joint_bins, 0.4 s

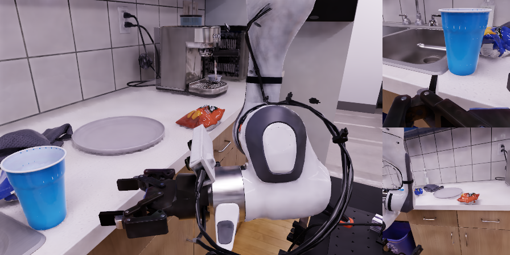R joints -29 35 32 -156 153 98 -21, 483 192 43, 87 48 -9, 48 -88 0, 87. Camera 177 443 317, 48 -80 -36, -86 -51 0

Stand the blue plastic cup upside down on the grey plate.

135 134 125 153 117 148 135 254
